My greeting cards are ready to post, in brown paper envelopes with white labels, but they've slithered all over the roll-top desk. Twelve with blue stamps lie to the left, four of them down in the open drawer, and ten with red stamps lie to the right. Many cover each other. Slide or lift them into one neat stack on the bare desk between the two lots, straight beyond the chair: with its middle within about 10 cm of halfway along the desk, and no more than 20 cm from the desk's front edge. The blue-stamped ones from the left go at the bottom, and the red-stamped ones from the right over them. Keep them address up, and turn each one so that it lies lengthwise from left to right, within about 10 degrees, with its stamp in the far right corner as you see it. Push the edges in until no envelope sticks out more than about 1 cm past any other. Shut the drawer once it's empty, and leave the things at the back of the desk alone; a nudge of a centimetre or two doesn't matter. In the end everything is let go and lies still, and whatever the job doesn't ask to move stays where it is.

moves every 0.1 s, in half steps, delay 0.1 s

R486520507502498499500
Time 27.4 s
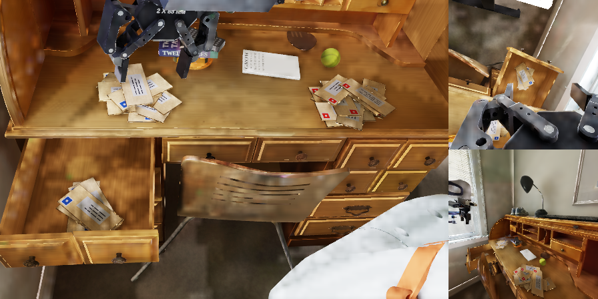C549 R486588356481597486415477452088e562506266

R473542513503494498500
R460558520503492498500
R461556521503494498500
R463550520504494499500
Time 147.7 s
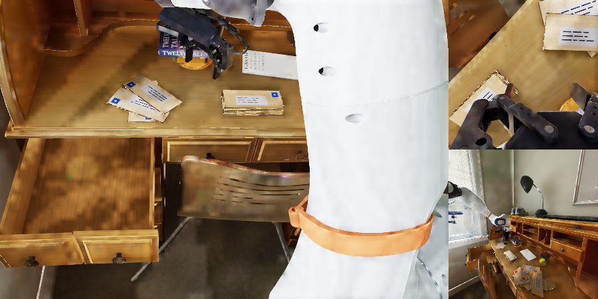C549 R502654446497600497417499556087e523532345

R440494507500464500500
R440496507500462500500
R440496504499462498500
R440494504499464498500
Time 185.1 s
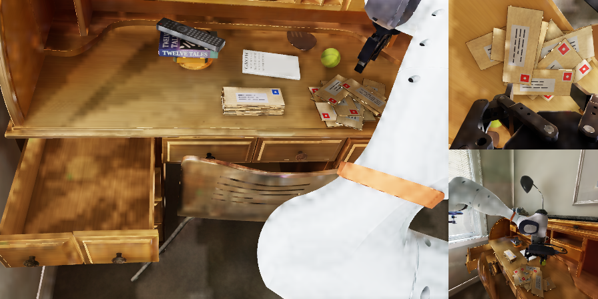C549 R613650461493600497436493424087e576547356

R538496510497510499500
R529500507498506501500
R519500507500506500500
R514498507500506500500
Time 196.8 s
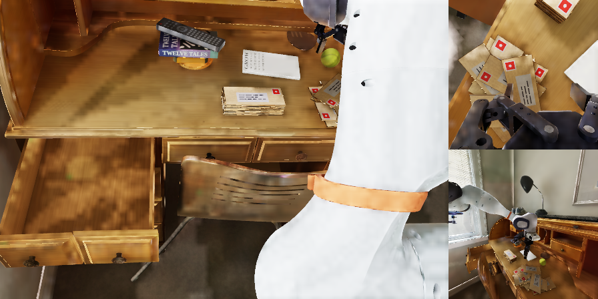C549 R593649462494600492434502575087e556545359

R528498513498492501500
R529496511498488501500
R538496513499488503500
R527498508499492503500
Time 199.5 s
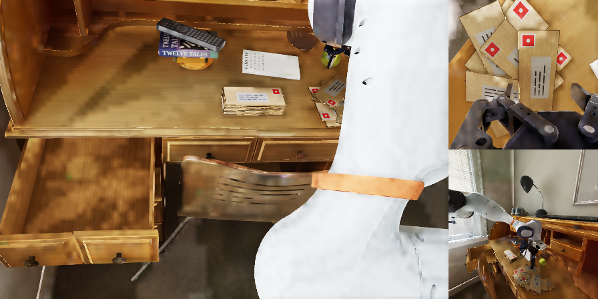C549 R602664462498600495423502564087e562554363

R498542497
R504532499
R502528503
R501518504
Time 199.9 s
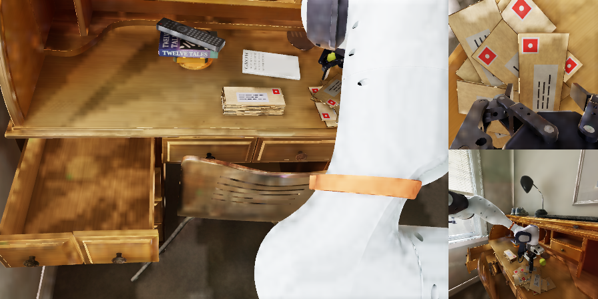C549 R602671461499600495423503564087e560555364

R501514504
R503506505501500502495
R503502505501500502495
R501500504500500500460
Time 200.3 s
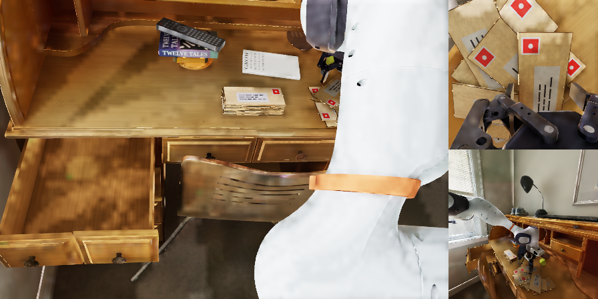C549 R602673461499600495423502564084e561556364

R499502503500500500460
R499502503500500500461
R504502502500500500471
R501488502500500500471
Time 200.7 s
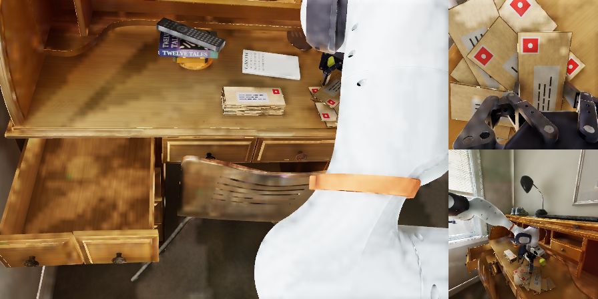C549 R602673462499600495423502564069e561556364

R501474502500500500471
R492450498503500501490
R484434494504500499490
R474436486504500499490
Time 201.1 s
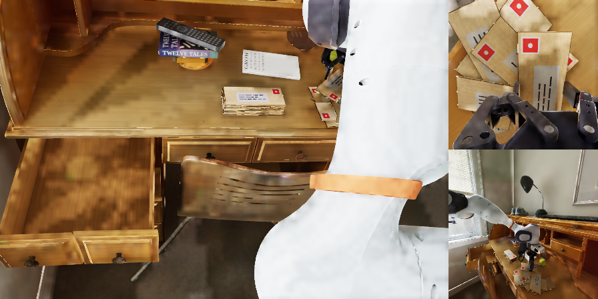C549 R602666463499600497423501564069e560553363

R473448485505500497490
R485476488
R496494493
R503504498
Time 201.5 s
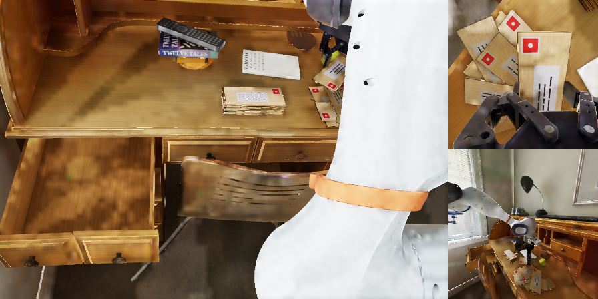C549 R597657461500600499423500564069e556544359

hold
hold
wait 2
R500500500500452500490
R500500500500406500490
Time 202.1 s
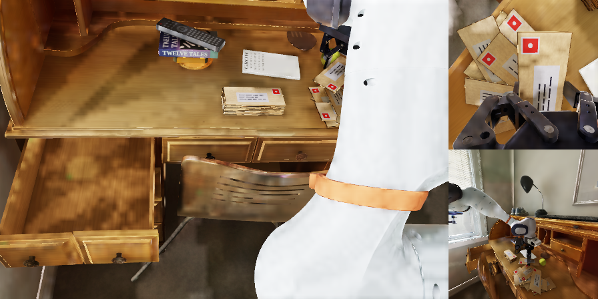C549 R597658461500600499418501558069e557544359

R502498499499396503490
R503498498499396503490
R499498498501394502490
R498500501501396502490
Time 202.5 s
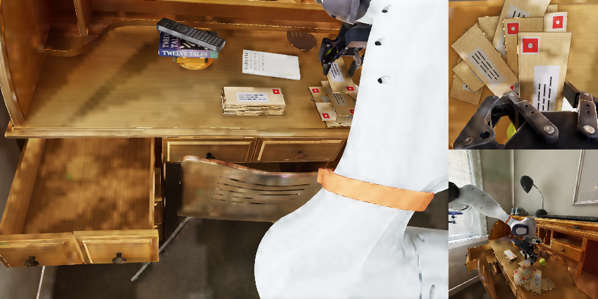C549 R597658461500600499401500483069e561543358

R477500491500428500490
R456500484500460500490
R435500479500466500490
R434500477500464500490
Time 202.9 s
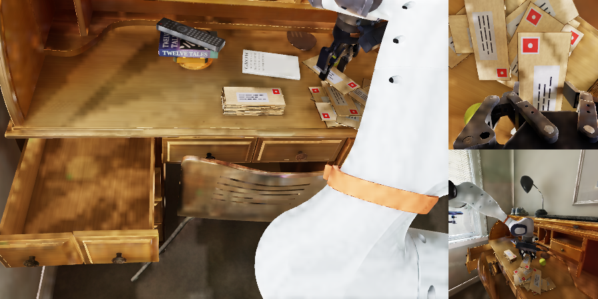C549 R591658460501600499421500438069e563540356

R441502477500464500490
R439500478502464499490
R438500479501464502490
R439500478501464502490
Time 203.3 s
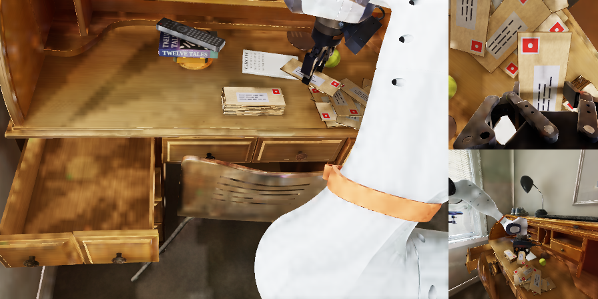C549 R575658455501600499444500417069e559534352

R442502479500464500490
R439502478502464499490
R437502478500464500490
R439502478500464500490
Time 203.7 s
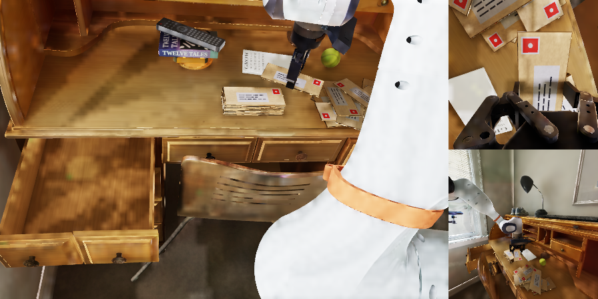C549 R564659452501600499466500406069e556531350

R442506479500464500490
R439508478500464500490
R442510479500466500490
R453510484501470502490
